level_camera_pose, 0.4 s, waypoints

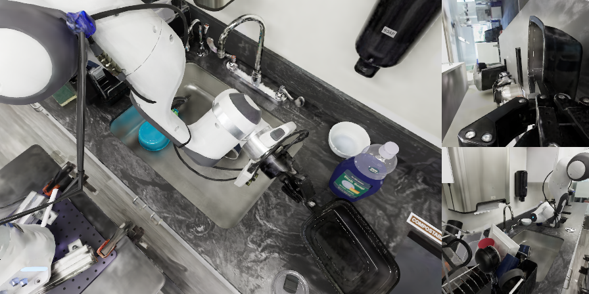R 216 644 173, 61 20 -76, -9 98 19, 3. Camera 781, 0 89 46, 100 0 0
R554661293561520424491598519003

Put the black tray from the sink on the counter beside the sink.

R558671294564519426487598515000
